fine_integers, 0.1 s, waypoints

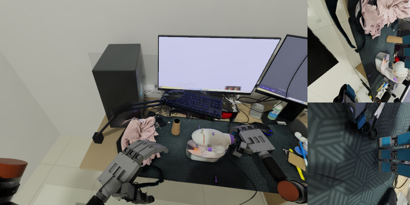R 574 -438 18, 11 -3 -99, -88 47 -11, 54, tips -99 -59 140, -110 -127 142, -83 -142 138, -57 -160 135. L 344 23 155, 0 -42 -91, 99 -10 5, 145, tips -105 36 147, -158 206 126, -127 222 126, -95 235 127. Base. Camera 128 1 743, 75 1 -66, 0 -100 -1
57409,-43824,1766,-15758,26270,-1306,5354,-9893,-5907,13995,-11010,-12715,14189,-8269,-14249,13821,-5658,-15960,13544,34389,2331,15469,20794,18520,-4089,14484,-10453,3594,14704,-15759,20562,12622,-12703,22184,12604,-9468,23467,12666,0,0,0

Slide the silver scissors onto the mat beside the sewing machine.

57412,-43836,3278,-15702,26299,-1250,5777,-9899,-5897,14002,-10992,-12690,14182,-8252,-14222,13812,-5640,-15929,13534,34482,2373,15387,20769,18550,-4127,14449,-10438,3567,14710,-15697,20470,12687,-12685,22156,12622,-9458,23449,12676,5,4,8
